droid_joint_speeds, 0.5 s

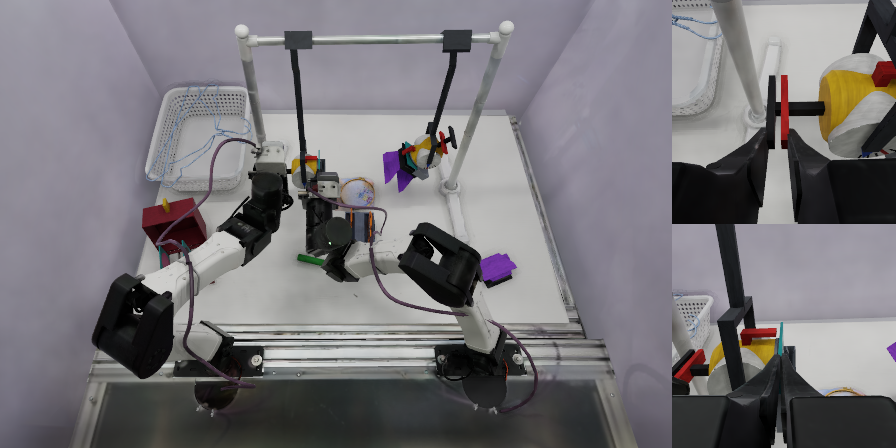R joints 61 121 70 79 58 -23, 373 70 233, 97 1 25, 2 -100 -3, 2. L joints -31 74 45 12 -30 -8, 382 175 199, 96 1 -27, 1 -100 -1, 17. Camera -177 35 956, 50 0 -87, 0 -100 0

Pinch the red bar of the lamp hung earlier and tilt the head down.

[0.03, -0.05, -0.05, 0.04, 0.01, -0.04, 0.80, 0.00, 0.00, 0.00, 0.00, 0.01, 0.00, 1.00]
